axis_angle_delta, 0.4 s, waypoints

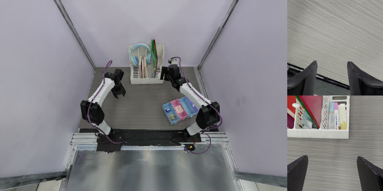R 443 -150 246, 87 13 -47, 7 -99 -15, 70. L 299 221 170, 18 12 -98, 49 -87 -1, 42. Camera -167 10 966, 50 2 -86, 0 -100 -3

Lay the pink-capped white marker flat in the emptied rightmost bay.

right position: -0.2 0.2 -1.7; rotation: -0.10 0.99 -0.03 3.4; gripper: 7.0
left position: 0.0 0.0 0.0; rotation: 0.40 -0.20 0.89 0.8; gripper: 4.1
